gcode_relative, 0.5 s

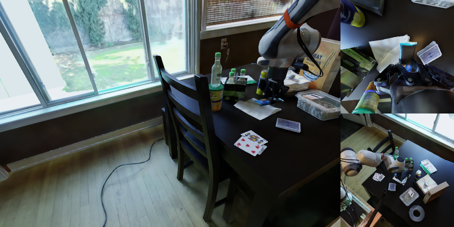R 538 -318 76, -2 3 -100, -99 11 2, 40. Camera 103 396 492, 77 -33 -55, -44 -90 -7

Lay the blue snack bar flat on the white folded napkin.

G91 G1 X18.1 Y7.4 Z-25.1 A0.0 B0.1 C7.0 S17.7
